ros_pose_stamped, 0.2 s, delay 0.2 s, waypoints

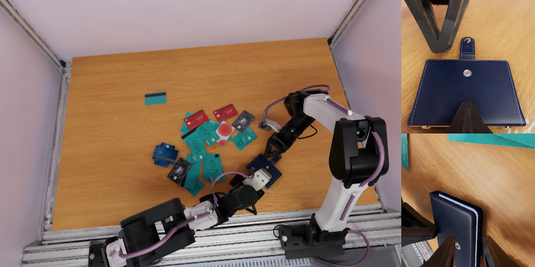R 276 -212 34, -40 53 -74, 45 -59 -67, 24. L 201 -164 27, 52 -70 -49, -80 -61 1, 0. Camera 68 32 864, 34 -1 -94, -9 -100 -2
right_pose: {position: {x: 0.2756, y: -0.2116, z: 0.0343}, orientation: {x: -0.885, y: -0.298, z: 0.114, w: 0.340}}
right_gripper: {position: 0.0245}
left_pose: {position: {x: 0.2009, y: -0.1641, z: 0.0272}, orientation: {x: 0.774, y: -0.380, z: 0.452, w: 0.229}}
left_gripper: {position: 0.0000}

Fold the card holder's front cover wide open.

right_pose: {position: {x: 0.2704, y: -0.2031, z: 0.0283}, orientation: {x: -0.883, y: -0.301, z: 0.114, w: 0.341}}
right_gripper: {position: 0.0240}
left_pose: {position: {x: 0.1993, y: -0.1601, z: 0.0193}, orientation: {x: 0.779, y: -0.387, z: 0.442, w: 0.219}}
